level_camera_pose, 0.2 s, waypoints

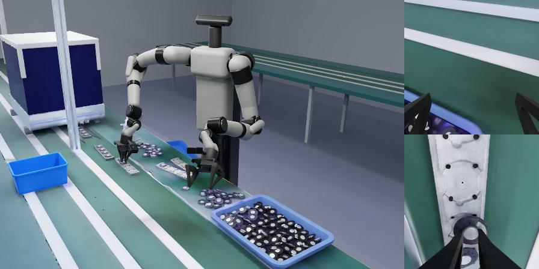R -391 795 1809, -17 98 -9, -83 -20 -53, 16. L -7 640 1240, -29 67 -68, -81 20 54, 89. Base. Camera 825, 0 34 94, 100 0 0
R402699702483598491417480447016 L498660560471567432419520554089 B500500500

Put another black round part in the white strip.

R403699703482598491417480447001 L498660560472567432419521554089
